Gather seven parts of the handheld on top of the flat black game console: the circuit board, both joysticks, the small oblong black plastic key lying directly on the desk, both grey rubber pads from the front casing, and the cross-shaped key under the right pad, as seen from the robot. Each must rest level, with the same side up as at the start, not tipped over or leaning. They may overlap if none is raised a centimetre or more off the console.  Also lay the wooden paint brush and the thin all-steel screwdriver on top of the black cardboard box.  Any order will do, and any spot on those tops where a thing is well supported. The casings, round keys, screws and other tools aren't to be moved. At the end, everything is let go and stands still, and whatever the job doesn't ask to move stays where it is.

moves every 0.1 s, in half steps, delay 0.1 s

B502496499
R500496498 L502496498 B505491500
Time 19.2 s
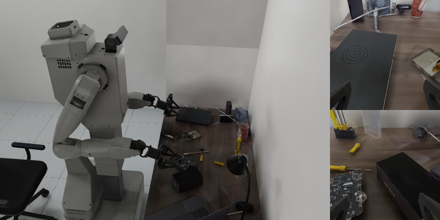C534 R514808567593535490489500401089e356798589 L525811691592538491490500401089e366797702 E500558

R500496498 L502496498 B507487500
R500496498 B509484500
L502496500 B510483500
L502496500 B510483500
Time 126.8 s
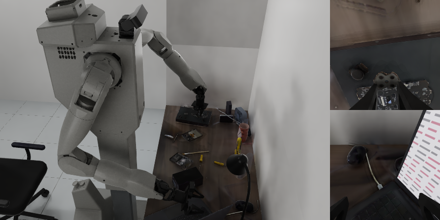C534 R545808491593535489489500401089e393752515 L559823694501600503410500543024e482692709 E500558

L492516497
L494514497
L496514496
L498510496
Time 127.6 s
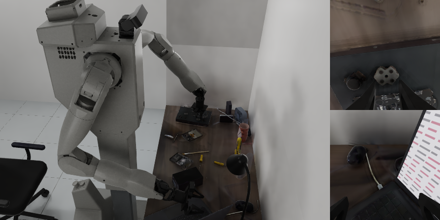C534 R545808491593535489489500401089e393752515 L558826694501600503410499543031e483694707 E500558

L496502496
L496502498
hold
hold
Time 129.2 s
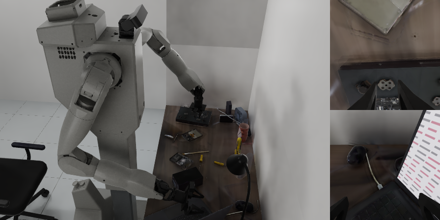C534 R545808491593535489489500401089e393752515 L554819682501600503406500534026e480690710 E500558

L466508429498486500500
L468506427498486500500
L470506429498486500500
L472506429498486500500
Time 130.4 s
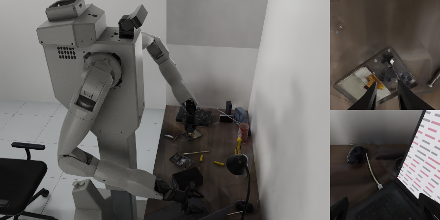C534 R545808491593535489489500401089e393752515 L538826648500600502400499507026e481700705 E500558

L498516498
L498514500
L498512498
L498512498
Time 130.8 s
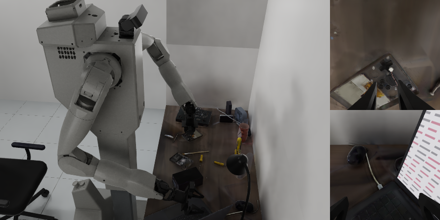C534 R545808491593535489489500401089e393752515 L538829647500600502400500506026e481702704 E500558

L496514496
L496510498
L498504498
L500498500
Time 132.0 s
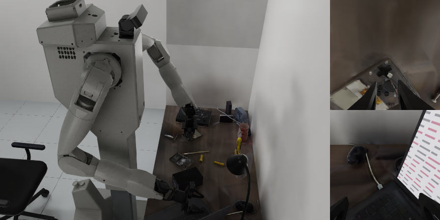C534 R545808491593535489489500401089e393752515 L538832647499600502400499505026e481703703 E500558

L504506496
L502506496
L502504500
hold
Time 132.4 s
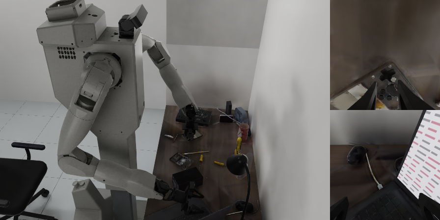C534 R545808491593535489489500401089e393752515 L539834647499600502400499505026e482705702 E500558

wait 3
L500500498
L500500496498502500500
L500502496
L500504498
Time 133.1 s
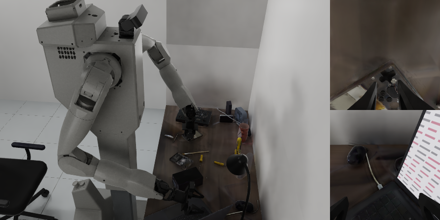C534 R545808491593535489489500401089e393752515 L539834646499600502400499505026e482705702 E500558

L498504500
L498504498
L500504500
L500504500
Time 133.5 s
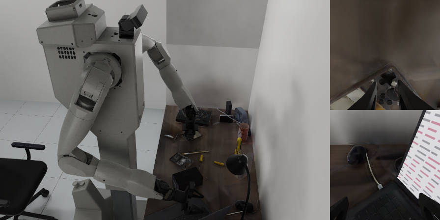C534 R545808491593535489489500401089e393752515 L539835646499600502400499505026e482706701 E500558

L500504500
L500504500
L500500500
L500500500
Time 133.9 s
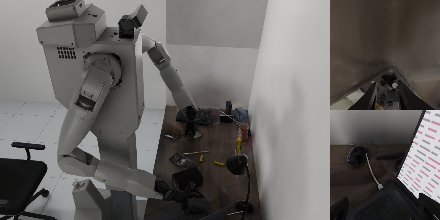C534 R545808491593535489489500401089e393752515 L539836646499600502400499505026e483706701 E500558

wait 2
L500500500500500500495
L500500500500500500495
L498500500500500500495
L498500500500500500495
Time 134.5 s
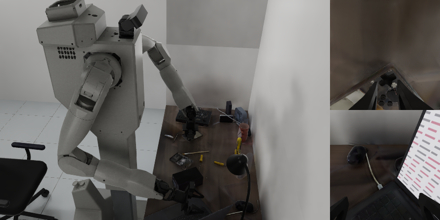C534 R545808491593535489489500401089e393752515 L539836646499600502400499505024e483706701 E500558

L498500500500500500495
L498500500500500500495
L498500500500500500508
L500498504500500500495
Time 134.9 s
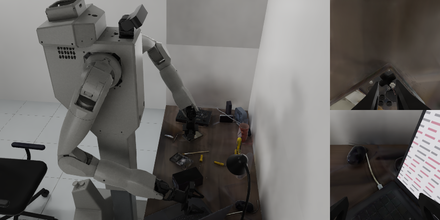C534 R545808491593535489489500401089e393752515 L539836646500600502400500505021e483706701 E500558

L501494506500500500495
L501490508500500500495
L501484508500500500508
L502478504
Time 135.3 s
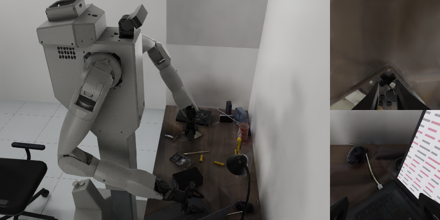C534 R545808491593535489489500401089e393752515 L539836646500600501400500505021e482706701 E500558

L502470504
L502478502
L506484501
L506490501
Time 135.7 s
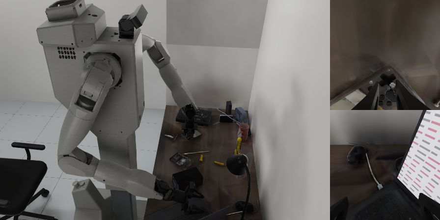C534 R545808491593535489489500401089e393752515 L538834647499600501400499505021e482704702 E500558

L506490503
L506490503
L506490503
L504492502
L502494500
L500496498
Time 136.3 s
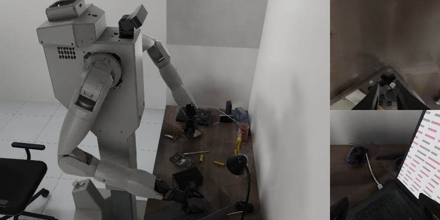C534 R545808491593535489489500401089e393752515 L538833647499600501400499505021e482704702 E500558

L502496500
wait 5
L498502498
L495508494
L497510492
L497512494
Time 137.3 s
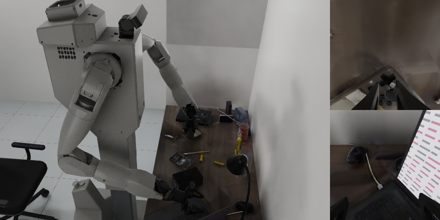C534 R545808491593535489489500401089e393752515 L539833647499600501400499505021e482704702 E500558

L497510492
L495508492
L496508496
L498508498
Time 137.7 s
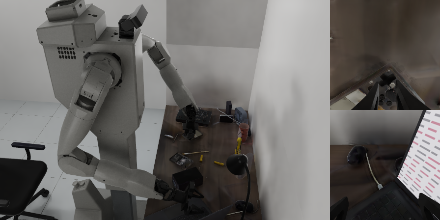C534 R545808491593535489489500401089e393752515 L539834646499600501400499505021e482705702 E500558

L498508498
L496506496
L496508496
L496508496
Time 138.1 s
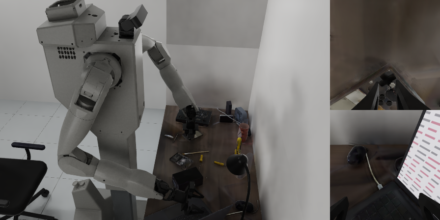C534 R545808491593535489489500401089e393752515 L539835647500600502400500505021e482705701 E500558

L498508496
L495508494
L495510494
L500500500
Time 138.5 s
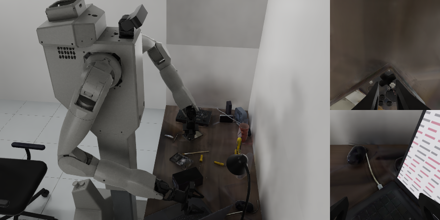C534 R545808491593535489489500401089e393752515 L540836647500600502400500504021e483706701 E500558

hold
hold
L498502498
L498502498500500500514
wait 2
L496500498500500500495
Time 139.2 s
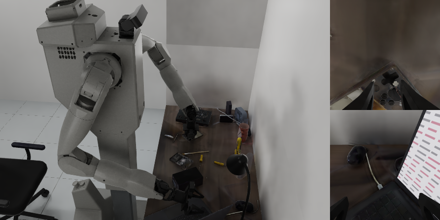C534 R545808491593535489489500401089e393752515 L540836647500600502400500504032e483706701 E500558

L496500498500500500495
L496500498500500502495
L496500498
L496500498
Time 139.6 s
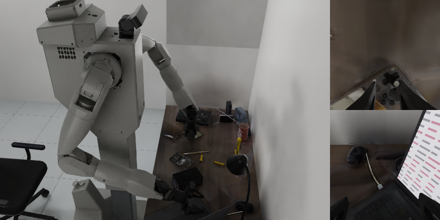C534 R545808491593535489489500401089e393752515 L540836647500600502400500504027e483706701 E500558

L496500498
L496500498
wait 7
L502486504500496500500
L509472511500492500500
L505464506500488500500
L506464501502488498500
L504480500502492498500
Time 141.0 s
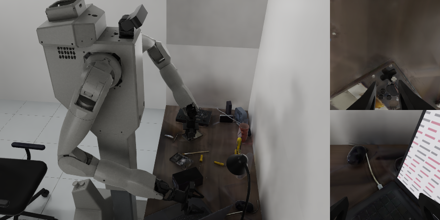C534 R545808491593535489489500401089e393752515 L540832647499600502400499498027e482705702 E500558

L502498500
L502506502
L502510500
L506504501
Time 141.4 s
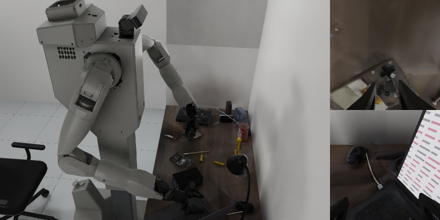C534 R545808491593535489489500401089e393752515 L539833647499600502400499497027e482704702 E500558

L506498501
L508494501
L508494503
L506494503
L504496502
L504496500
L504496500
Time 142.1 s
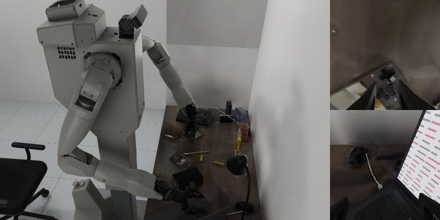C534 R545808491593535489489500401089e393752515 L539834647499600503400499497027e482705702 E500558

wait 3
L500500500
L502502500
L502504500
L502504498
L500504496
L500504496
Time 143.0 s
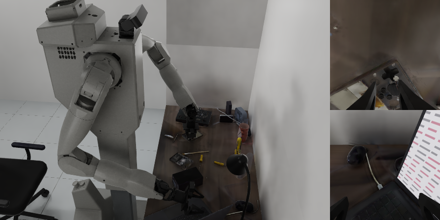C534 R545808491593535489489500401089e393752515 L540834647499600503400499496027e482706701 E500558

L500506498
L498506498
L496506496
L496506496
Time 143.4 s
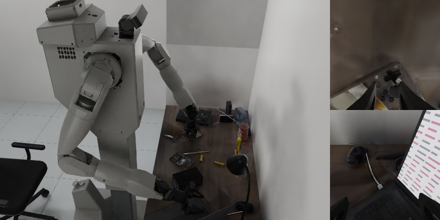C534 R545808491593535489489500401089e393752515 L540835647500600503400500496027e482706701 E500558

L496506496
L500500500
hold
L500498500
hold
L498498498500498500500
L496496496
L496496496500496500500
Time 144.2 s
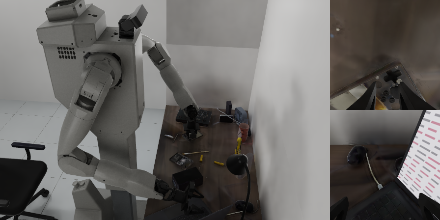C534 R545808491593535489489500401089e393752515 L541835647499600502400500496027e482706701 E500558

L494498497500494500500
L491498493500494500500
L489498493500494502500
L489498493
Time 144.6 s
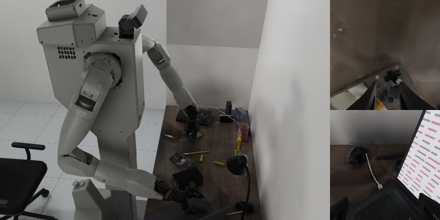C534 R545808491593535489489500401089e393752515 L541835647500600502400500492027e482707701 E500558

L494498497
L496498496
L496498498
L496498498
L496498498
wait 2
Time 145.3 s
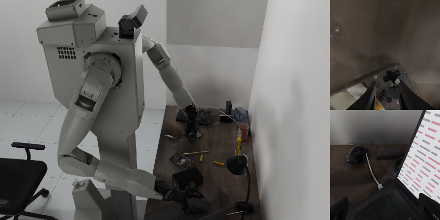C534 R545808491593535489489500401089e393752515 L540835646499600502400499491027e482707701 E500558

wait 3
L500498498
L498498496
L498498496
L496498496
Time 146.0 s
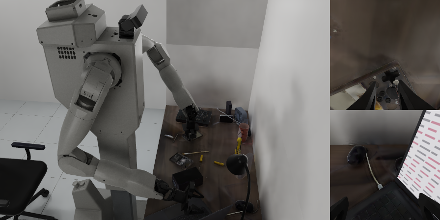C534 R545808491593535489489500401089e393752515 L539835646499600502400499491027e481707701 E500558

L498500496
L500502498
hold
L502502498
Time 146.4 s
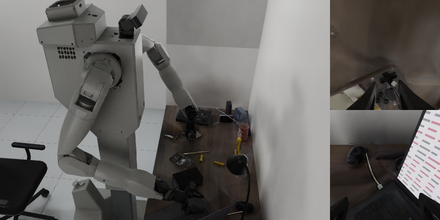C534 R545808491593535489489500401089e393752515 L539835646499600502400499491027e481707701 E500558

L500504498
L500504500
L500504500
L500504500
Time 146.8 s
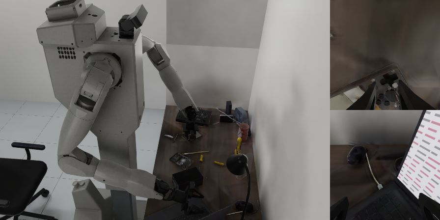C534 R545808491593535489489500401089e393752515 L539836645499600502400499491027e481707700 E500558

L502504500
L500500500
L500500500
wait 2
L500500500500500500495
L500500500500500500495
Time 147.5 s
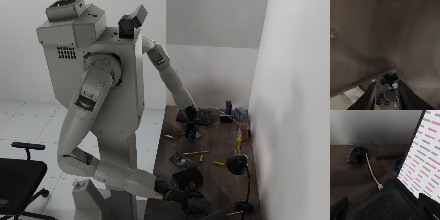C534 R545808491593535489489500401089e393752515 L539836645499600502400499491027e482707700 E500558

L500500500500500500495
L500500500500500500508
hold
L500498504
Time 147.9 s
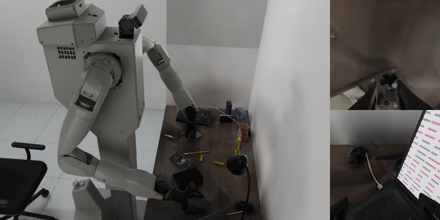C534 R545808491593535489489500401089e393752515 L539836645499600502400499491025e481707700 E500558

L503494506
L503490506
L503484508
L502478504
L502472504
L502478504
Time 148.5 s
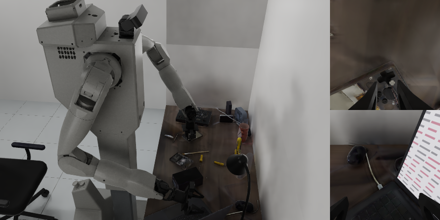C534 R545808491593535489489500401089e393752515 L538835645498600502400499491025e481707701 E500558

L506486503
L504492504
L504492502
L504492502
L504492502
L504494502
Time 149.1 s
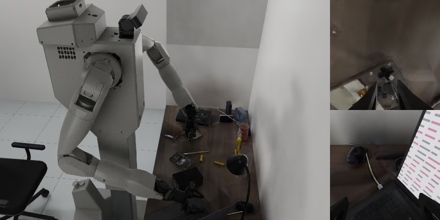C534 R545808491593535489489500401089e393752515 L538833646498600502400499491025e481706702 E500558

L502494502
hold
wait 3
L500502498500500500514
L498506496
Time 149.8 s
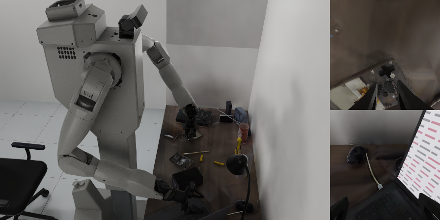C534 R545808491593535489489500401089e393752515 L538833646498600502400499491027e481705702 E500558

L497508494500500500496
L495510494500500500494
L497510492500500500494
L497510494
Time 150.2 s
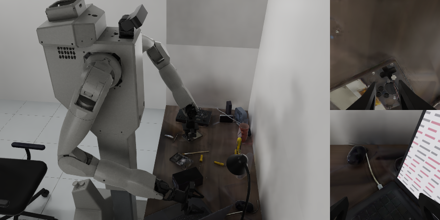C534 R545808491593535489489500401089e393752515 L539833645499600502400499491028e481706702 E500558

L496510496
L496508498
L496508498
L498506498
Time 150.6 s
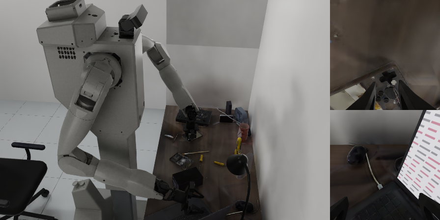C534 R545808491593535489489500401089e393752515 L539834645499600502400499491028e482707701 E500558

L498506500
L496506498
L496508498
L496508498
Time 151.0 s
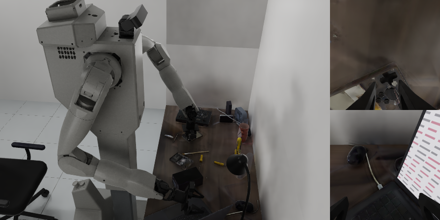C534 R545808491593535489489500401089e393752515 L539835645499600502400499490028e482707701 E500558

L496508498
L496506498
L496506498
L496508498
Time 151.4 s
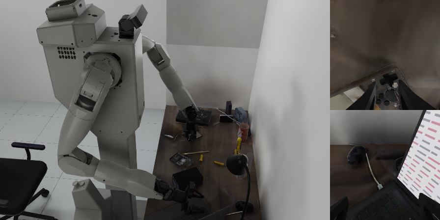C534 R545808491593535489489500401089e393752515 L539836645499600503400499490027e482707700 E500558

L496508498
L500500500
hold
L500498500
hold
L498500500500500500495
L496502498500500500495
L496502498500500500495
L498500500500500500494
L500500500500500500495
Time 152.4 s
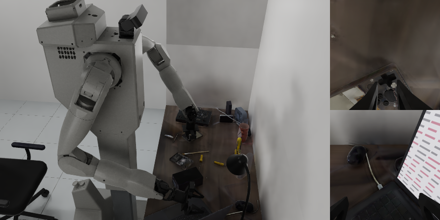C534 R545808491593535489489500401089e393752515 L539836645499600503400499490023e482708700 E500558

L500500500500500500495
L500500502500500500494
L500500502500500500495
L500498500500500500495
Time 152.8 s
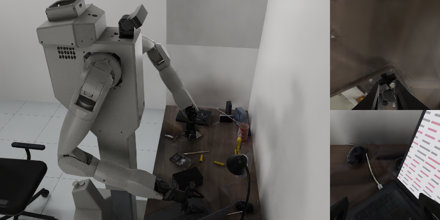C534 R545808491593535489489500401089e393752515 L539836645499600502401499490020e482708700 E500558

L500498500500500500507
L500496502
L502494504
L502490504
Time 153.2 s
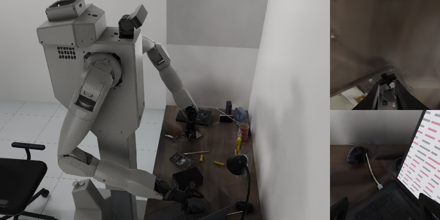C534 R545808491593535489489500401089e393752515 L539836645499600502401499490020e482707700 E500558

L502488504
L500486500
L500482502
L500478500
L504476498
L504482500
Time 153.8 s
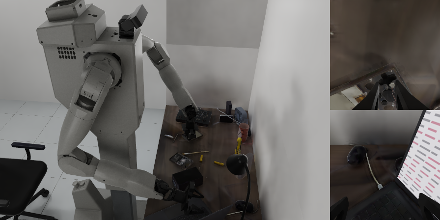C534 R545808491593535489489500401089e393752515 L538834645498600502400498490020e481706701 E500558

L504488500
L502490500
L502492500
L502492500
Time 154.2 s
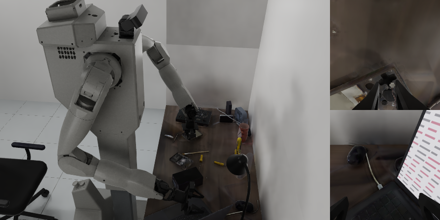C534 R545808491593535489489500401089e393752515 L538833645498600502400498490020e481706702 E500558

L504494500
L502496500
hold
hold
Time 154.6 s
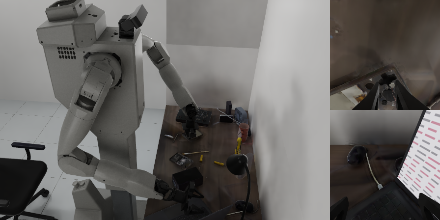C534 R545808491593535489489500401089e393752515 L538833645498600502400498490020e481705702 E500558

hold
L496500498500502500500
L492504501500506500500
L488506499500508500500
L486508500500508500500
L488506499
L490506499500504500500
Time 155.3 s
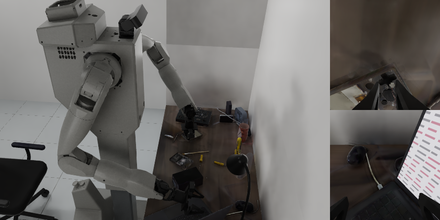C534 R545808491593535489489500401089e393752515 L537834646498600503400499494020e481705702 E500558

L494506499
L498506498
L496506498
L498506500
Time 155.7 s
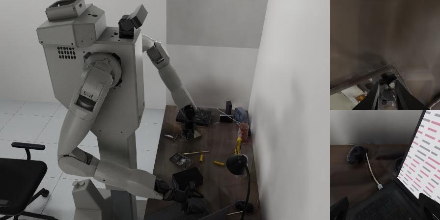C534 R545808491593535489489500401089e393752515 L537834646499600503400499495020e481705702 E500558

L498504498
L498504498
L498504496
L498502496
L496502496
